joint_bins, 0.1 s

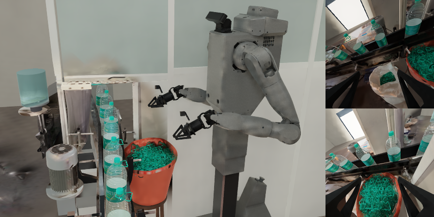R joints 28 9 -7 134 -13 -38 0, 449 -240 339, 94 0 -35, -11 -95 -30, 89. L joints -25 20 -6 -132 -6 40 2, 456 209 318, 90 -8 -43, -24 -91 -33, 89. Camera 1042 1644 1040, -32 -88 -34, -94 34 0

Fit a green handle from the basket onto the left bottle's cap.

128 128 128 128 128 128 128 252 136 133 119 132 125 138 135 252
